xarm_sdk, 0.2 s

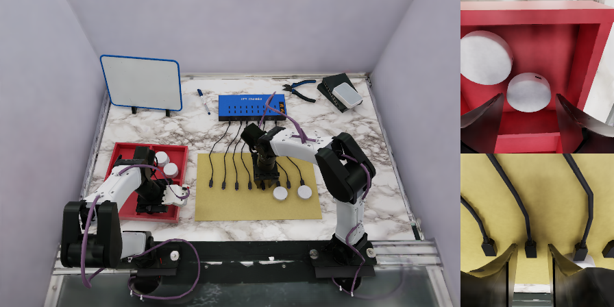R 246 -78 19, 5 0 -100, 5 -100 0, 34. L 170 296 31, -5 -22 -97, -100 8 3, 58. Camera -162 41 962, 49 0 -87, -1 -100 0
right.set_servo_cartesian([246.3, -77.8, 19.1, 179.9, -2.9, 2.8])
right.set_gripper_position(328)
left.set_servo_cartesian([169.7, 296.0, 31.4, 178.3, -13.1, -94.1])
left.set_gripper_position(565)

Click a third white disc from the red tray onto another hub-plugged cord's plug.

right.set_gripper_position(285)
left.set_servo_cartesian([169.7, 296.1, 31.6, 178.3, -13.1, -94.1])
left.set_gripper_position(537)
